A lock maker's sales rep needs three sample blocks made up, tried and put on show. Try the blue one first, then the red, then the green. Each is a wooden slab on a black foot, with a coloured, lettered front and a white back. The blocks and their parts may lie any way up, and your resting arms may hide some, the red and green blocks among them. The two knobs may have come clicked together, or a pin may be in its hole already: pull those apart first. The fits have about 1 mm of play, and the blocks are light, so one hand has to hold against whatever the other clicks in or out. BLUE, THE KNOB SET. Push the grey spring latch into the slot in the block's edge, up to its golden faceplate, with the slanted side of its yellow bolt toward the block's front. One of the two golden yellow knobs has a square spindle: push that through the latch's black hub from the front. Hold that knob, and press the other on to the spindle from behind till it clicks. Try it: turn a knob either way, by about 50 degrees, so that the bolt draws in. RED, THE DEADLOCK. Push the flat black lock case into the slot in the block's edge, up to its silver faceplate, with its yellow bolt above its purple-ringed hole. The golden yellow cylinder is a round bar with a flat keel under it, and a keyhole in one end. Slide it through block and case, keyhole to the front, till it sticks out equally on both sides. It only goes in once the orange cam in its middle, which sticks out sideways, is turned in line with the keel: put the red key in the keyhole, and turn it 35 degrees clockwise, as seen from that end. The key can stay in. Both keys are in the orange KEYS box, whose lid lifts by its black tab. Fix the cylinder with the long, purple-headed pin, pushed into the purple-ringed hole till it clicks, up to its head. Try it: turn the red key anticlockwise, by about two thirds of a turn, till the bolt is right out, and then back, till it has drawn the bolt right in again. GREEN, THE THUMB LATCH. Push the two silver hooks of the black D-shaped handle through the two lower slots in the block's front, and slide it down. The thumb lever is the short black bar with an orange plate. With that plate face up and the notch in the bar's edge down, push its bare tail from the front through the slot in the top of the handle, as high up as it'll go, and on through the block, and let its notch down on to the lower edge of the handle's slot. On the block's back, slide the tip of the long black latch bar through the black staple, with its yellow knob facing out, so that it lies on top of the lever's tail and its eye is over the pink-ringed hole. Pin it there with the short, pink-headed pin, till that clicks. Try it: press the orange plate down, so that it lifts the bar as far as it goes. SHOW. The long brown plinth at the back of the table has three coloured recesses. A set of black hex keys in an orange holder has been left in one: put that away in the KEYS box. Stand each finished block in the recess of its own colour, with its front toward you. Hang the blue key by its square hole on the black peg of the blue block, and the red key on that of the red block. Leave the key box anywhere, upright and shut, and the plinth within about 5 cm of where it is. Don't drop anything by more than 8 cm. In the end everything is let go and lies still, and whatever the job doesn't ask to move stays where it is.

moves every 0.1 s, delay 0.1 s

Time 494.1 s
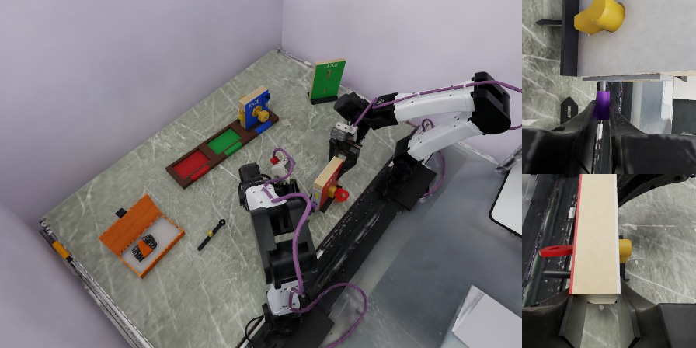C557 R554705379446532423420506559030 L539714359584543534554423465014

L502497502
L501497501
L501498500
L501498500
L501498499
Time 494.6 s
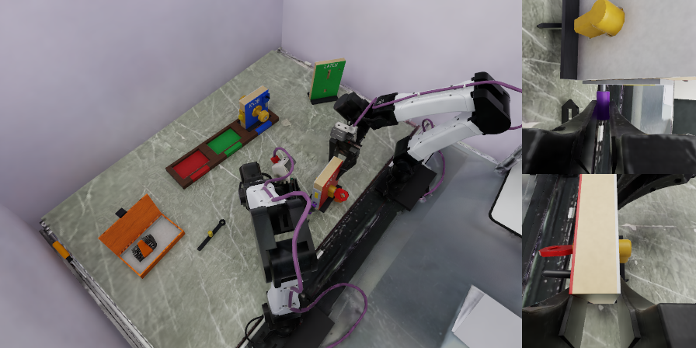C557 R553705379445532423420506559030 L539714360584543534554423465014

L501498499
L501498499
L501498499
L501498499
L501498499
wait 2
R501499498 L501499499500500499490
